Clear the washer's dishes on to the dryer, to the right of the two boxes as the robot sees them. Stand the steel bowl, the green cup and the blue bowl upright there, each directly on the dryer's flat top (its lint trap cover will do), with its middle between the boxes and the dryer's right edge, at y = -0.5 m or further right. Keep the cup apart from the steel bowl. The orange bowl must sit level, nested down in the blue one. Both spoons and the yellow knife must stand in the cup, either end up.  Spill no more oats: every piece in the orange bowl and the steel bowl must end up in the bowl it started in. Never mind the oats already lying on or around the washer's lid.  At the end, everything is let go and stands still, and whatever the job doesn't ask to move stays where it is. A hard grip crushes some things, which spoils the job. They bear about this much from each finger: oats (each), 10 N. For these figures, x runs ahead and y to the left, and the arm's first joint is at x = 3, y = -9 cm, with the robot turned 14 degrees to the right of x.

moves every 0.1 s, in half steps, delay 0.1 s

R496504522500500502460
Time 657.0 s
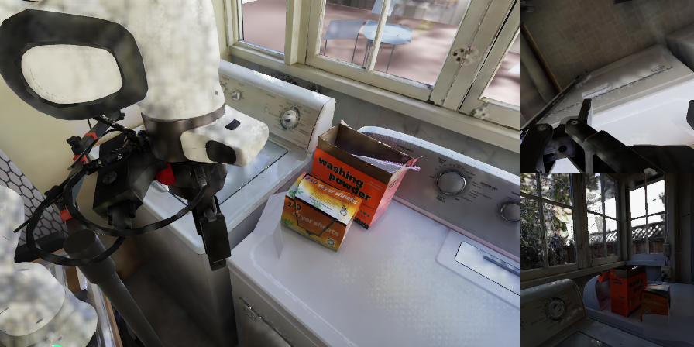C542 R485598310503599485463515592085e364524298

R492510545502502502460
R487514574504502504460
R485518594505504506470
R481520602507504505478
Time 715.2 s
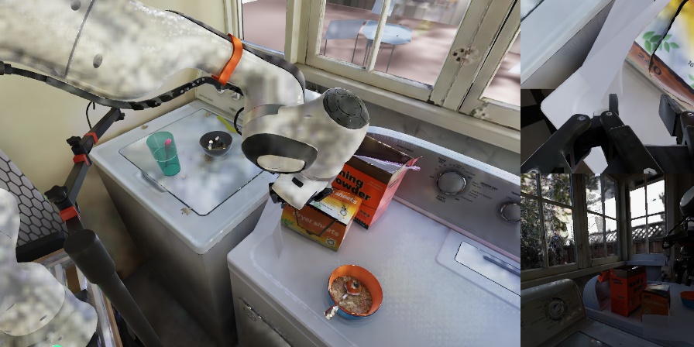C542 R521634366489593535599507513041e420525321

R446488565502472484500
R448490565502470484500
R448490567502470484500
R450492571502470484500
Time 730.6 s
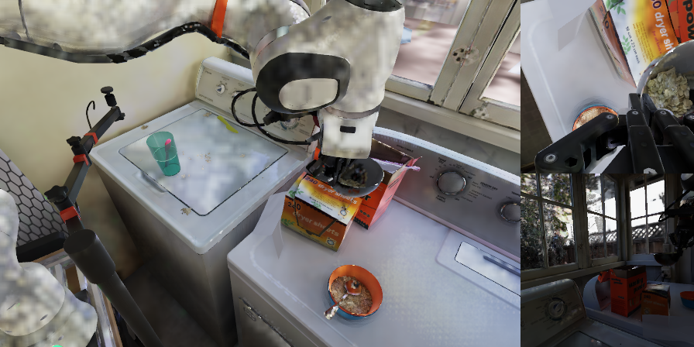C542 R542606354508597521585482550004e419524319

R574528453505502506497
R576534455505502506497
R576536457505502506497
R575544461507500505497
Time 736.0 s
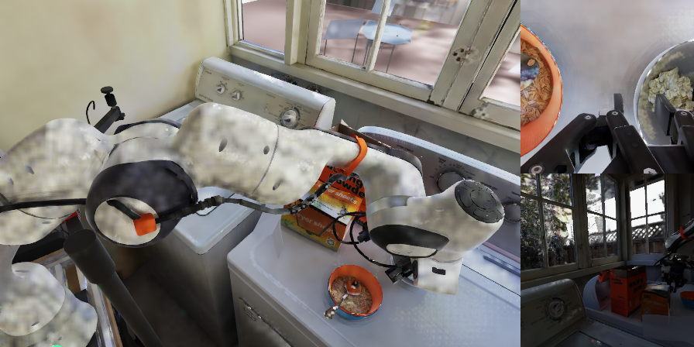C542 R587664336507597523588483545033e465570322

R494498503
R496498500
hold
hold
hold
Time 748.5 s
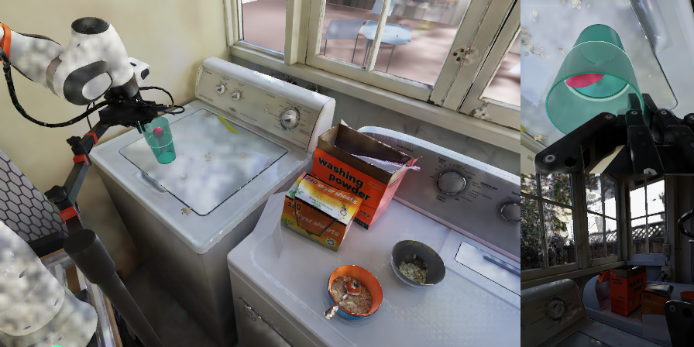C542 R412627436494594534404505471005e383519311

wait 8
R523494486500512502496
R547486467500524502496
R558482458500528500496
R571478443500532498496
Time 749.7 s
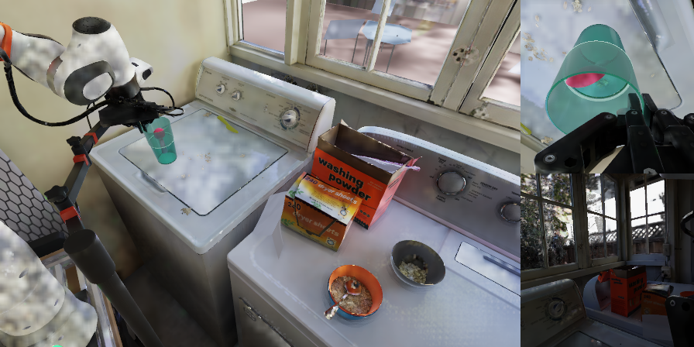C542 R415627435495594534403503477005e383519310

R574476433500534498496
R575474427498534498496
R579474424498536498496
R579474424498536498496
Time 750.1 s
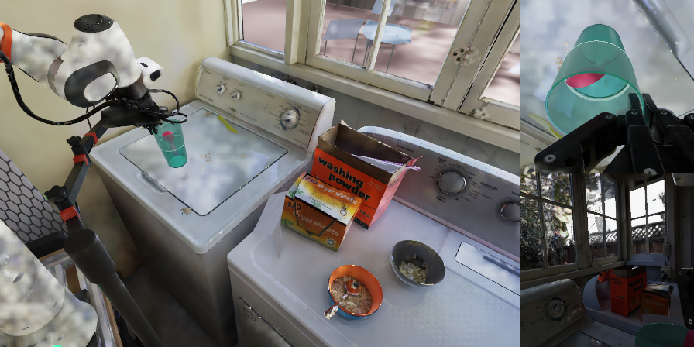C542 R427623427502594535400504495005e379520305

R577476424498534500496
R577478424498534500496
R577478424498532500496
R577478426498532500496
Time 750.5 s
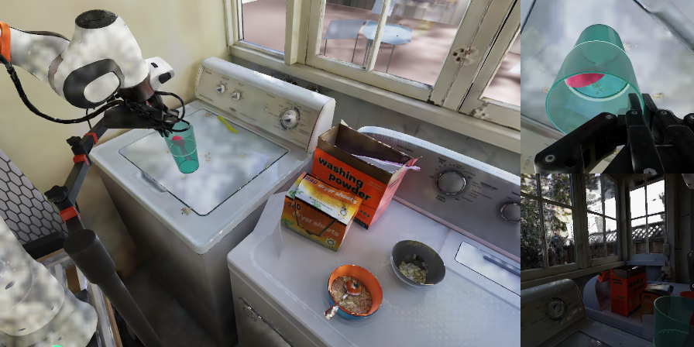C542 R437620419507594534401504511005e375521301

R576480429498530500496
R576480429498530500496
R576482429498528500496
R576482429498528500496
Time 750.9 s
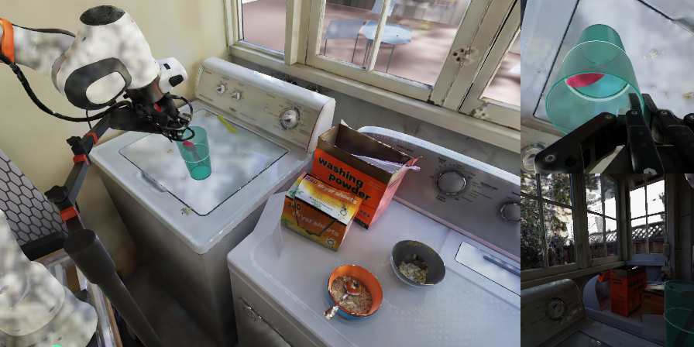C542 R449617410512594533404504526005e371522299

R576482429498528500496
R576482431498526500496
R576482431498524500496
R576482433498524500496
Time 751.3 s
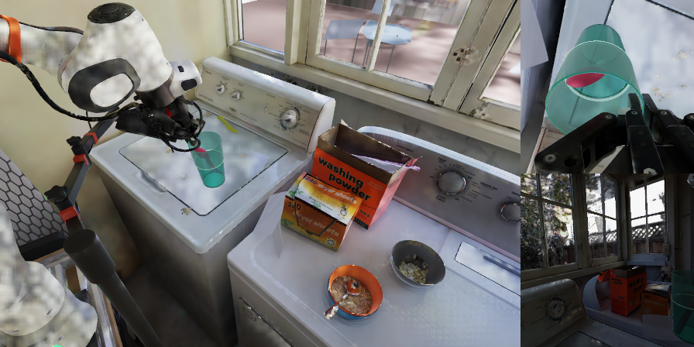C542 R462614399518594531409504541005e369523299

R576482435498524500496
R576480437498522500496
R579478438498520502496
R579478438498520502496
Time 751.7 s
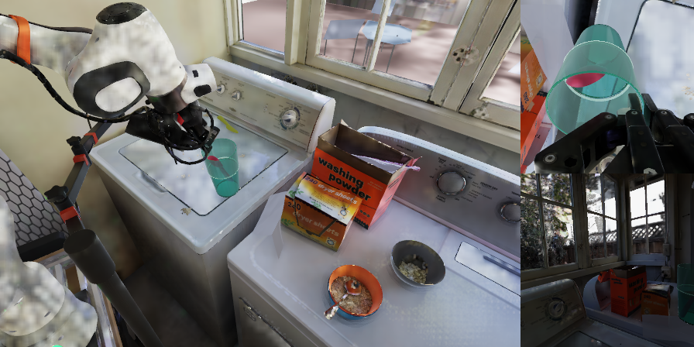C542 R473612390522593528414504551005e368523300

R583480440498520502496
R583484442498518502496
R585488442496516502496
R587488444496516504496
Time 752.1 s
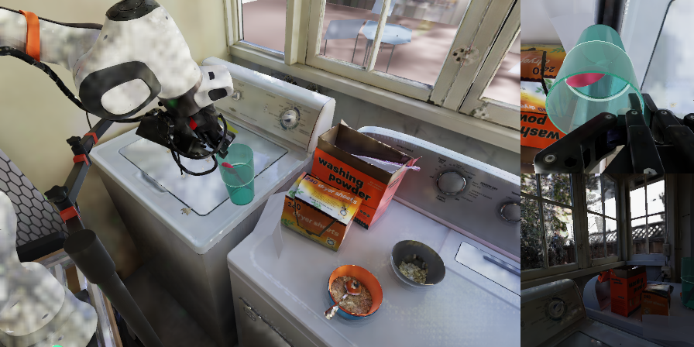C542 R484609381525593527420505560005e369522301

R587490444496516504496
R589488443498514504496
R589490443498514504496
R589492441498512504496
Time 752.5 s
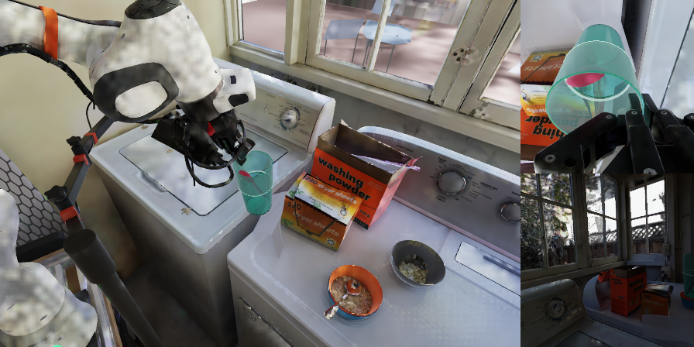C542 R494607373527593525425504566005e373521303

R591494441496512504496
R591494441496510504496
R593496441496510502496
R593498443496510502496
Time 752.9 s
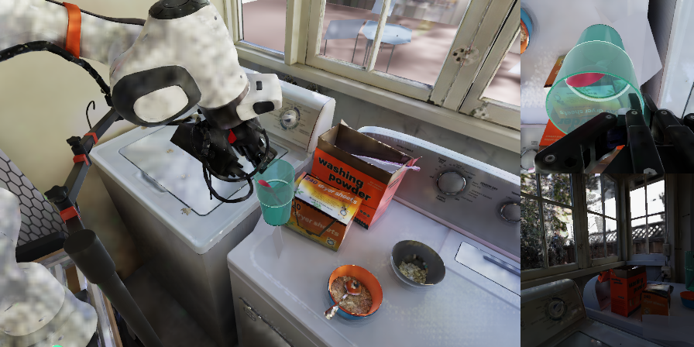C542 R505605364529593522431504572005e379520306

R593500441496510502496
R595502443496510502496
R597504443496510502496
R597506443496510502496
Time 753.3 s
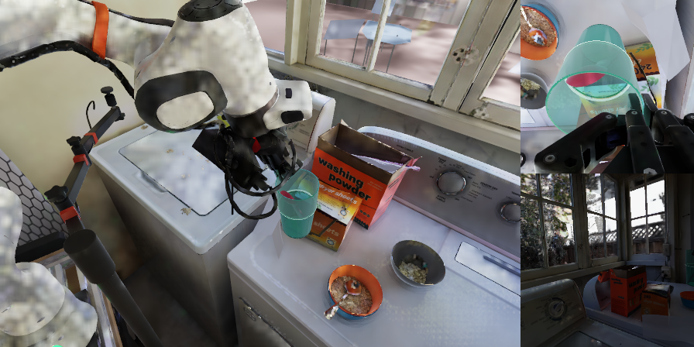C542 R517605356530593520437504577005e386519308

R599510442498512504496
R599514442498514504496
R599516442498514502496
R599518444498516502496
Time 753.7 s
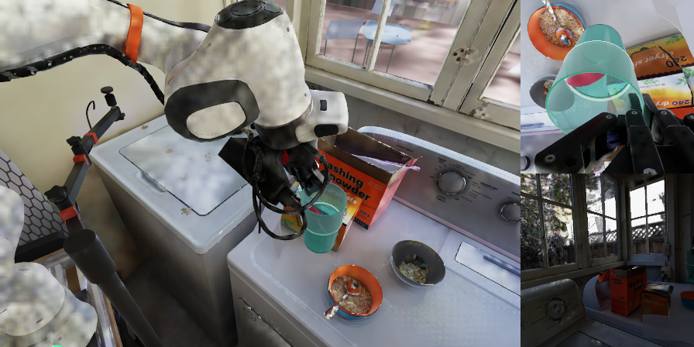C542 R529605347531593517443504582005e395519310

R599520446498518502496
R602522448498520502496
R604524450498520502496
R604528448498520500496
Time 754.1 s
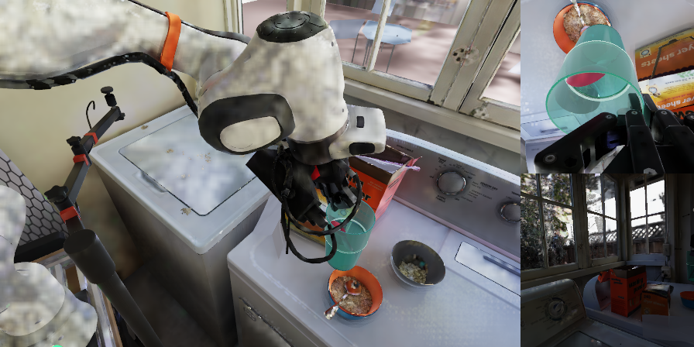C542 R542608338532594513452504588005e406520313

R606532448500522500496
R606536448500524500496
R606538450500524500496
R606538452500524500496
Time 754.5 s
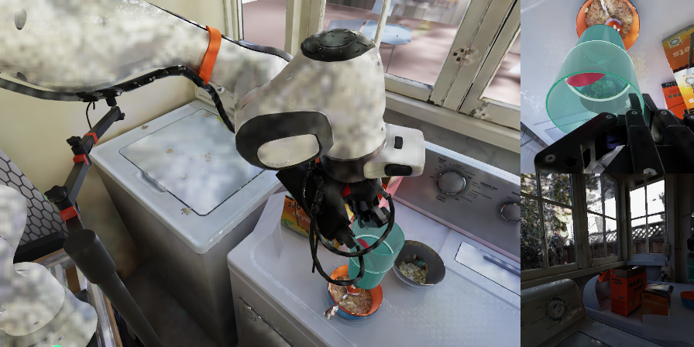C542 R552611332533594510461504592005e415523315

R606542454500524500496
R606546454500526498496
R606548454500526498496
R604550454500526498496
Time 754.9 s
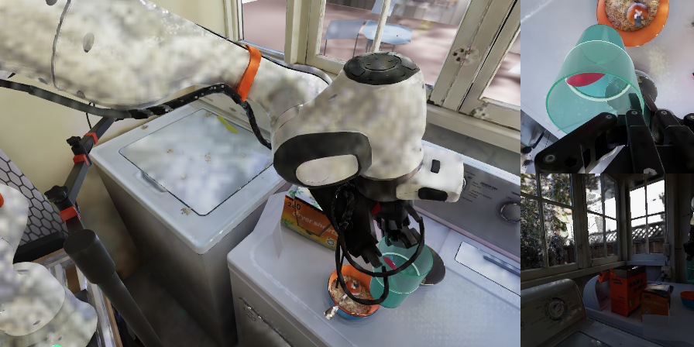C542 R566616325534594505475504597005e428528317

R604554454500526500496
R604556456500528500496
R602560456500528500496
R601562458500528500496
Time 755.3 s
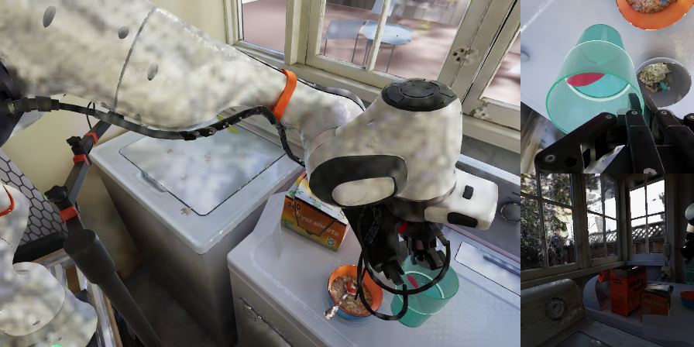C542 R576622319534594501487504599005e437534318

R595570461500526500496
R585574464500524500496
R566560474500516502496
R548560481500512502496
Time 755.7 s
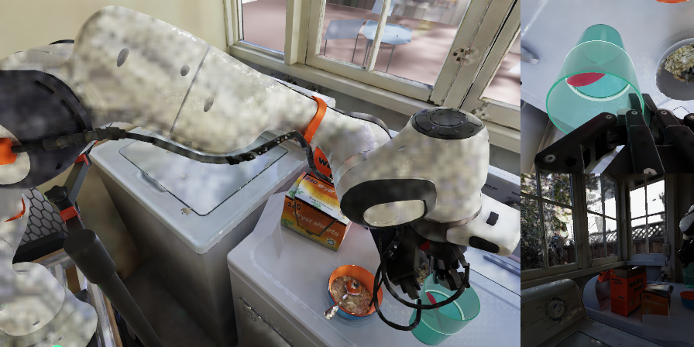C542 R587630314535594496500504600005e448543320

R537556486500508500496
R527552489
R523548490
R521540490
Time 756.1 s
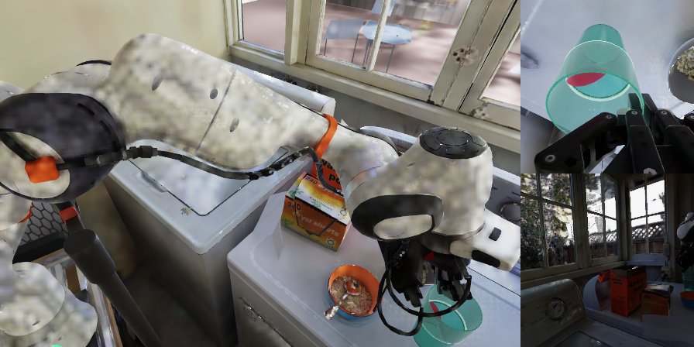C542 R590637313534594494504505600005e452548320

R517536490
R515532491
R515532491
R513532491
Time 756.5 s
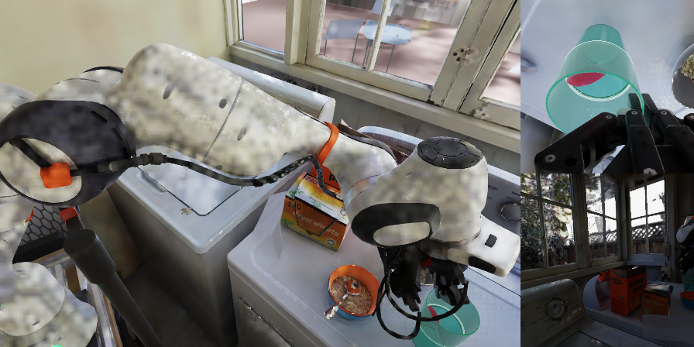C542 R591641313534594493504506600005e454550321

R513534491
R511532493
R511526493
R512520495
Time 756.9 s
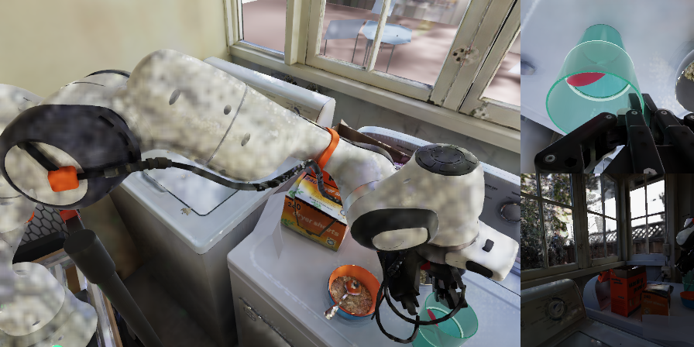C542 R592644313534594493504506600005e455551321

R510516495
R510514495
R510514495
R510514495
R508514497
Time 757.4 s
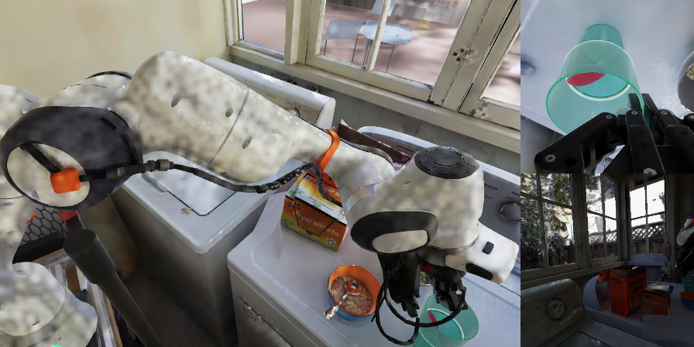C542 R592644312534594493505506600005e455552321

R506514501
R502514502
R500514504
R498514504
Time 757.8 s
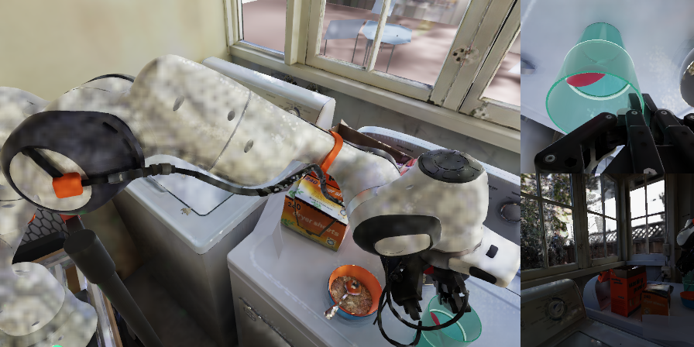C542 R593644312535594494506504600005e456552320

R498514502
R498514502
R498510502500498502528
R496508502500498502528
R496504502500498502526
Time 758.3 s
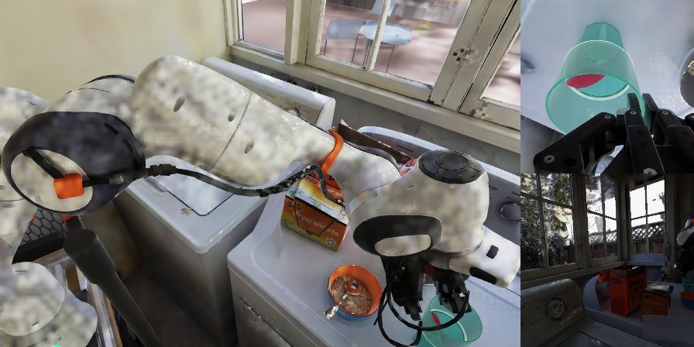C542 R593645312534594494505504600011e456553320

R498490502500498500517
R492458505500498500509
R482434506
R468412505504508502512
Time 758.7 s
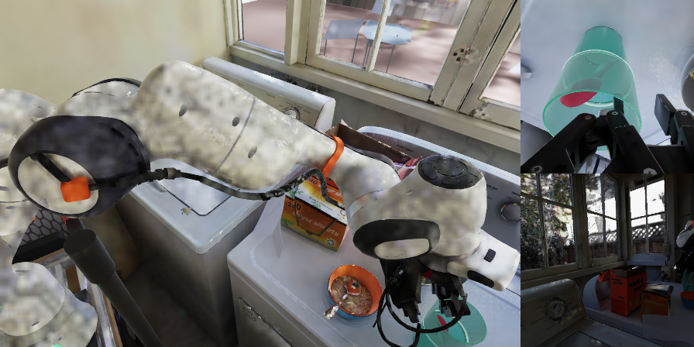C542 R594646312534594494505504600033e456553320

R450400503509516505512
R438406500515530509509
R429420497519540510500
R425438493521546512500
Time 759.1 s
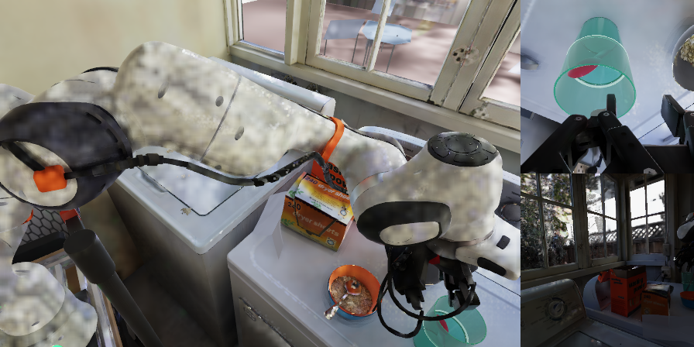C542 R592634312535594496516498599044e453549319

R423452493521550512500
R421460495521550512500
R421462495521552512500
R417462498523552512500
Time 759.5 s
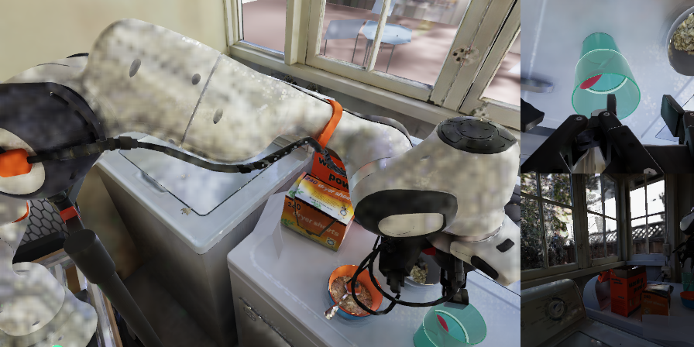C542 R588630310531595498536490593044e450545319

R415462496523552512500
R411464496523552512500
R409466496523552512500
R405470497525552510500
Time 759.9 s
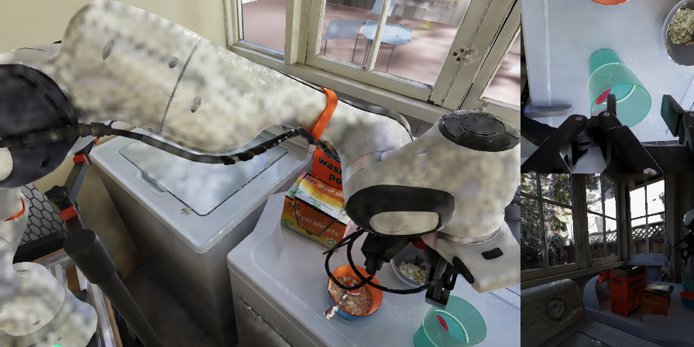C542 R582627308529596501558482579044e446541319

R403472497525552510500
R399476497525552510500
R397478498525550510500
R394482500525550508500
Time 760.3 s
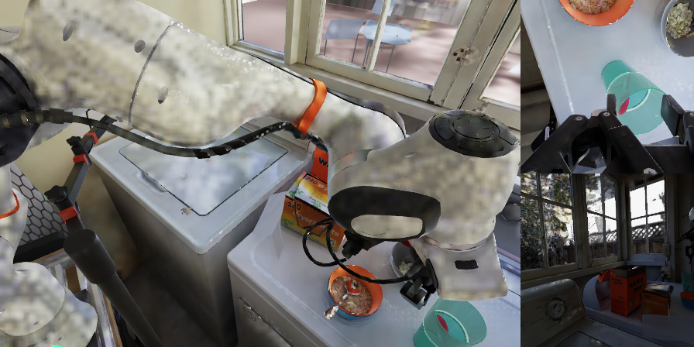C542 R575625307527596505576475560044e440536318

R394484500527552508500
R394486502527552506500
R394490502527552506500
R396494502527552506500
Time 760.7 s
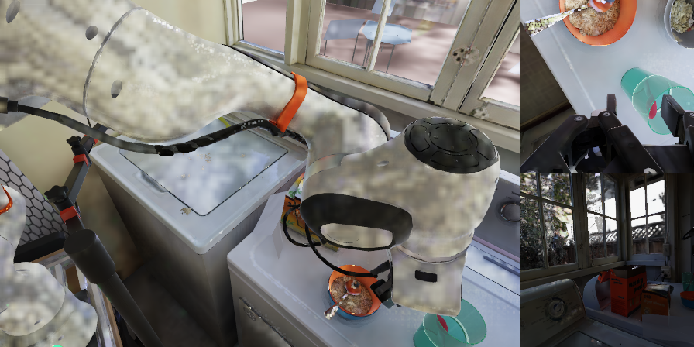C542 R565624305526596509589472537044e433531316

R398496504527552506500
R400500505527550506500
R404502507529550505500
R408506509529550505500
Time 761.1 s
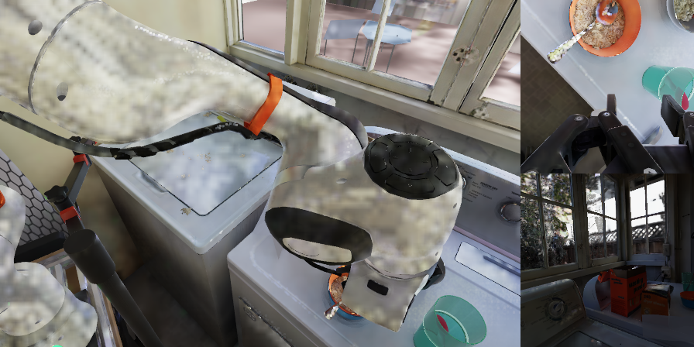C542 R556625303527595513595471510044e426527314

R412508508531550507500
R417512510531550507500
R421514511531550507500
R425516513531548507500
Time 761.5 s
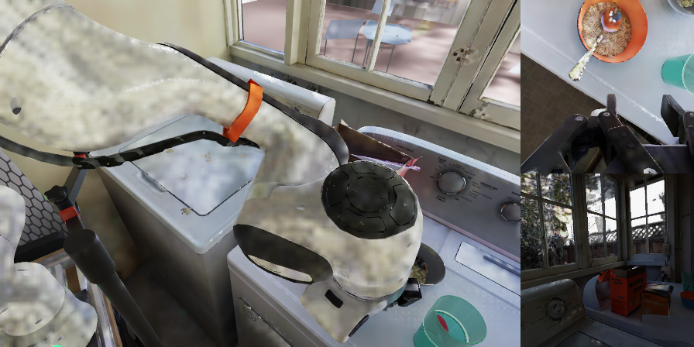C542 R548628302529594519595474483044e420525312

R427518515531548507500
R431520515533548507500
R435522514533548507500
R439526514533548509500
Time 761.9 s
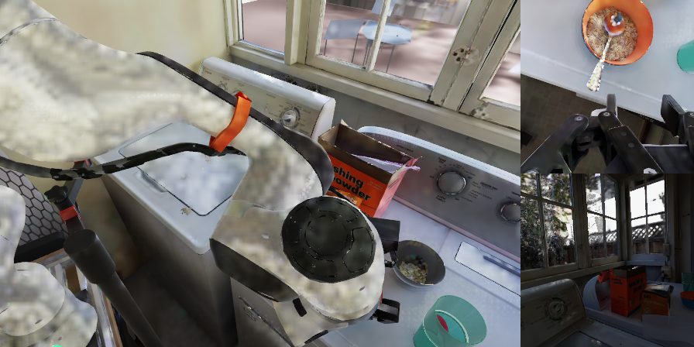C542 R542633302532591525588482455044e417523311

R441528516533548509500
R449532517533544509500
R456534518531540507500
R461528518525532506500
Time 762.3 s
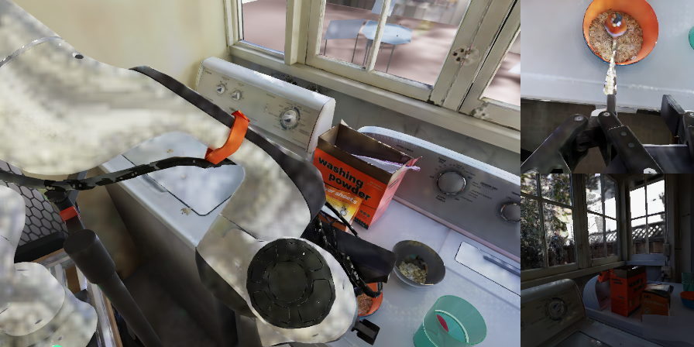C542 R538639303535588531576493435044e417523310

R471526517517522506500
R480522518511514505500
R488518519506510503500
R490516521506506503500
